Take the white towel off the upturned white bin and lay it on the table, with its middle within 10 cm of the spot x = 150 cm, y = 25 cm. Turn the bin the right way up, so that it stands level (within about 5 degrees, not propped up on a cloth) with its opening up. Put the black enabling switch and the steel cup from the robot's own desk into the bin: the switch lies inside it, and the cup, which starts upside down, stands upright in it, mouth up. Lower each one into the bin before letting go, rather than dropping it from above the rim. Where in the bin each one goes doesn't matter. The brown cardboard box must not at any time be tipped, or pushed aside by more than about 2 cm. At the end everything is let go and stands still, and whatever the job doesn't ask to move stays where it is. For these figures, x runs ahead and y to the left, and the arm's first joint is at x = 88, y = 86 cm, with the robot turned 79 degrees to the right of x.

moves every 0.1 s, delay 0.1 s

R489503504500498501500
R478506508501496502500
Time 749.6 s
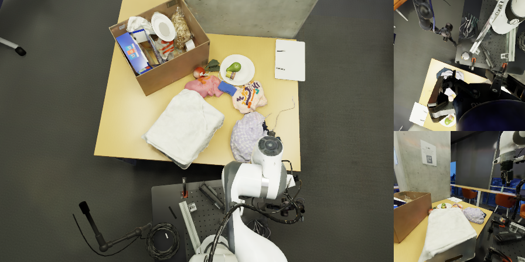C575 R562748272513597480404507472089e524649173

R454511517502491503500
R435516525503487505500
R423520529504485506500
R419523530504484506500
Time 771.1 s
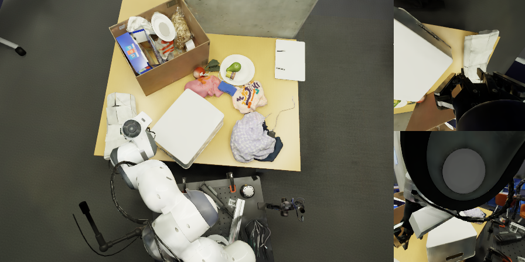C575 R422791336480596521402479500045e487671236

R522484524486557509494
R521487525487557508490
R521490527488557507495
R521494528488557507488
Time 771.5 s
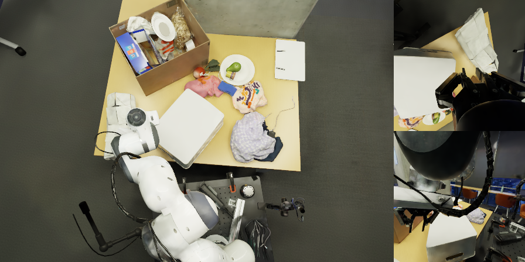C575 R427787342481596518416474549038e486671236

R521496529488558506493
R521497530488558506487
R521497531489558505492
R521497532489558505484
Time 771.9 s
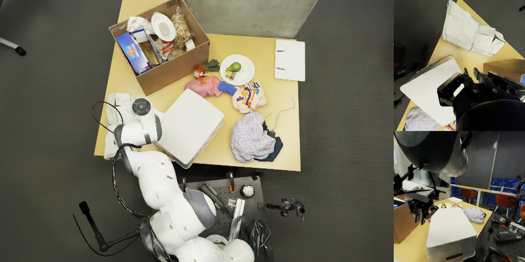C575 R434785349483597515465479591023e485674238

R521497532489558504490
R522499533489556504485
R523501534489555504493
R528512539491548503491
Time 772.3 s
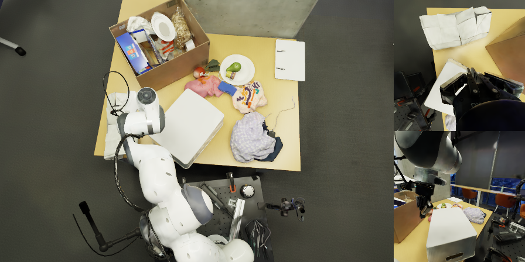C575 R440785356484598512520491598006e483679242

R532521544493542502500
R535532548495532501500
R537539550496524500500
R527529538498516499500
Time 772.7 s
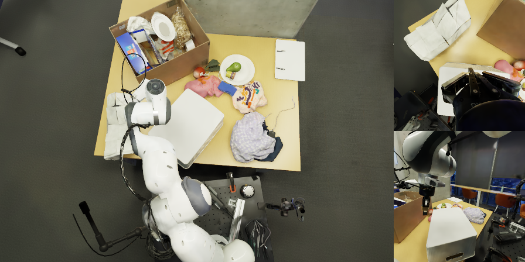C575 R448791365485598510554500584000e483687248

R516517527499510499500
R505504516500507499500
R500496510500505500500
R501493508500505500500
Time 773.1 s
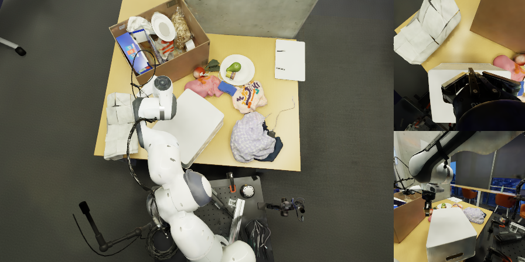C575 R453798372486599510560500580000e483695254

R504494506500505500500
R506496505500504500500
R507499504
R506501502
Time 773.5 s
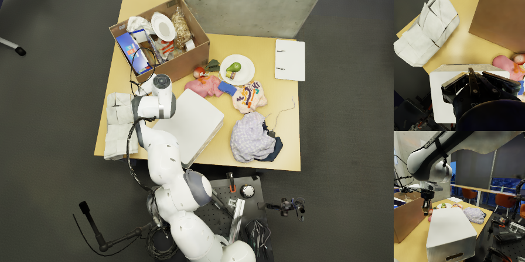C575 R453796373485598510563501578000e484696254

R503501501
hold
hold
hold
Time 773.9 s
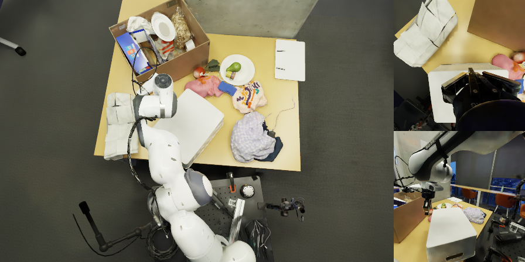C575 R454797373486598511564501577000e484696255

hold
R499507500
R498515501
R497531502501499500500
R496543504502498501500
R495549505502498502500
R495550506503498502500
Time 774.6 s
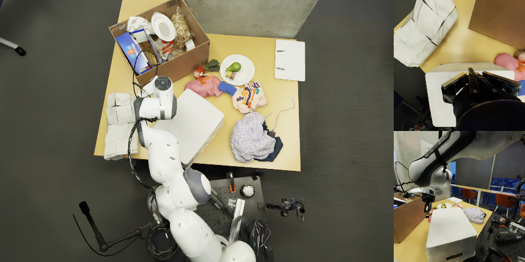C575 R454805372487599509564501577000e483700256

R499544505503498502500
R503537504502498502500
R509522499501497501500
R515510494500497500500
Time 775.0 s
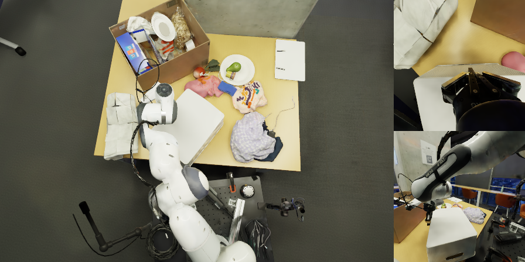C575 R455818372488599509564501577000e482707258

R522503487500498499500
R529500480499498498500
R535499473498498497500
R539497468498498497500
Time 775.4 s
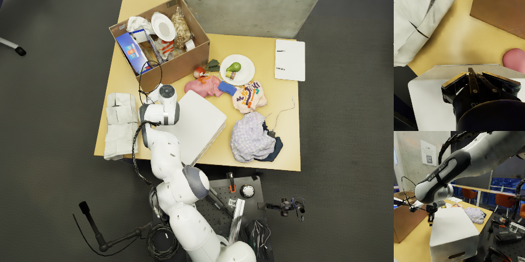C575 R459821370490599508564501577000e483707258

R536495468499497498500
R532494468500497498500
R523485473500497499500
R516477477
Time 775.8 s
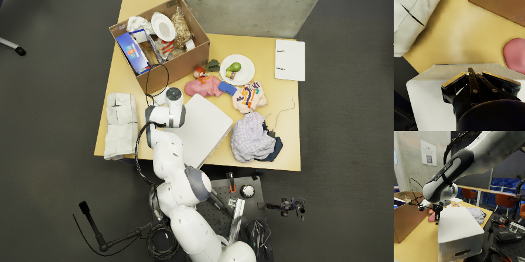C575 R468822365491599506564501577000e484701257

R507464483501497500500
R502455487501497499500
R503453485501497499500
R506454481499497499500
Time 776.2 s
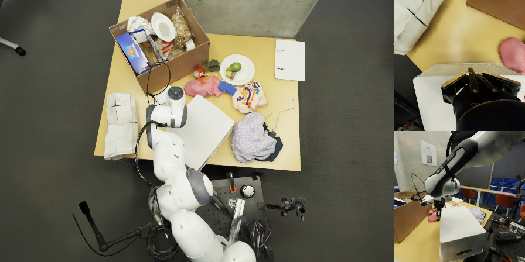C575 R469813365491599507564500577000e485695255

R510475478499498499500
R514495476
R512504477498498498500
R510506481499497498500
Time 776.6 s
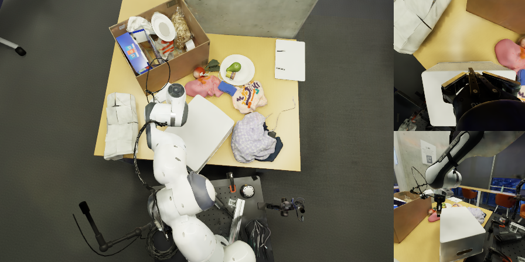C575 R470806363490599507564501577000e486690252

R506501486500497498500
R504498489501496499500
R503497490501496499500
R503497490501496499500
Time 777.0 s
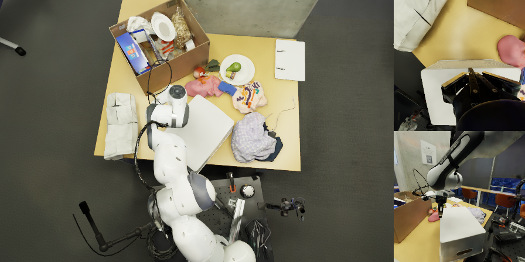C575 R472808362491599505564502577000e486689252

R502497490501497499500
R502499490
R501500492
R501501495
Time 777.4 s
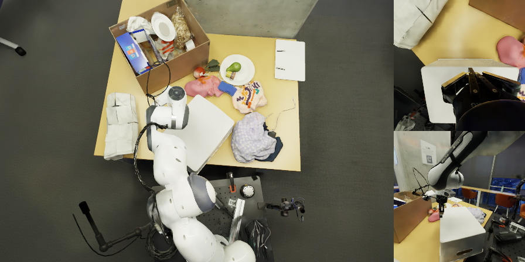C575 R472807360492599506562500579000e486688251

R501502498
hold
R500501502
R500501503
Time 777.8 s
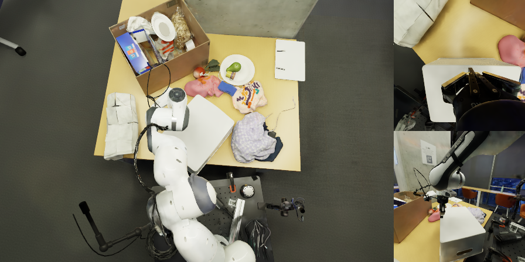C575 R472807358492599506562501579000e486686250

R500501503
R500501503
R500501503
R500501503
R500501503
R500501503
R499500503
R499500503
R499500502
hold
